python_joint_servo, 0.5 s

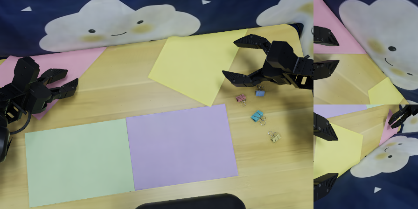R joints 8 -59 -2 -125 -30 37 40, 457 -217 118, 45 61 -65, 86 -49 13, 81. L joints -8 53 -9 -116 29 55 -34, 478 236 55, 46 -48 -75, -72 -69 0, 35. Camera 156 25 1018, 22 -3 -98, -13 -99 0
right.servo_j([0.145, -1.035, -0.035, -2.181, -0.521, 0.651, 0.702])
right.gripper.move(0.081)
left.servo_j([-0.133, 0.930, -0.160, -2.028, 0.513, 0.955, -0.592])
left.gripper.move(0.035)

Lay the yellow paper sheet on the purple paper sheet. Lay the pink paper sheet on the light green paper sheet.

right.servo_j([-0.119, -1.091, 0.238, -1.939, -0.347, 0.356, 1.061])
right.gripper.move(0.067)
left.servo_j([-0.208, 0.939, -0.229, -1.990, 0.494, 0.967, -0.632])
left.gripper.move(0.032)
